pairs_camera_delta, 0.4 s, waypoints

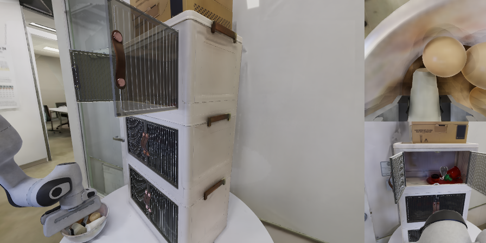R -452 460 625, 13 99 4, 58 -11 81, 34. Camera 629, 1 -98 -20

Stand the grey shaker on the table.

position x=+0 y=-21 z=-5 rotation rx=-0.3 ry=-0.2 rz=+0.4 grip=-19
